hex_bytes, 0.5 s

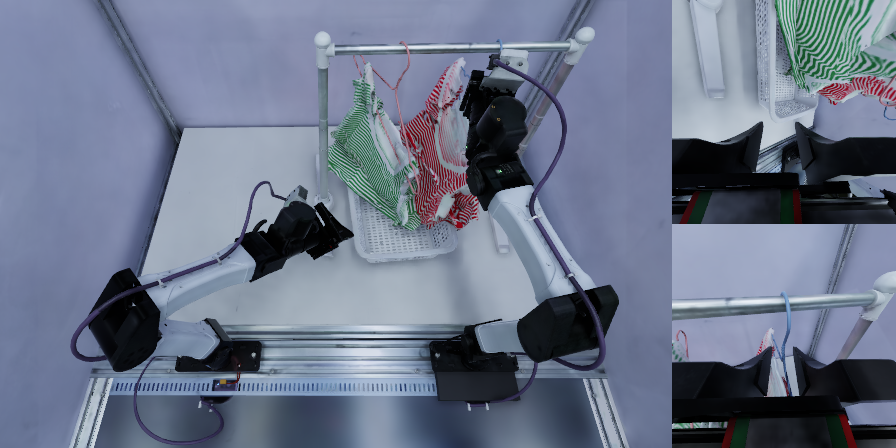R 291 495 617, 23 -18 96, 97 -6 -24, 34. L -6 784 424, 55 57 61, 67 -74 9, 51. Camera 951, -2 86 51, 100 2 0

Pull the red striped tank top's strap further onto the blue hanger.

90080A62480E7F17F8998800800800800800800664
